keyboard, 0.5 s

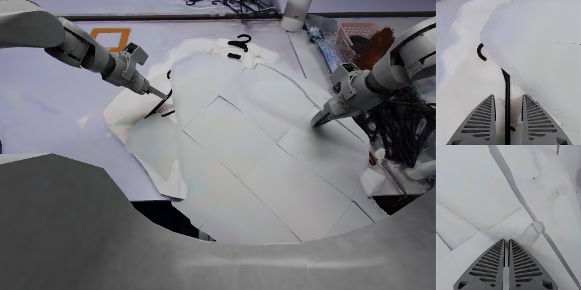R 348 508 385, -5 97 24, 98 0 20, 7. L -246 512 546, 26 86 44, 82 4 -57, 56. Base. Head 0 59. Camera 653, 0 86 51, 100 1 0

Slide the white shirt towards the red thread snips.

R> f3 s1 x1 L> x1
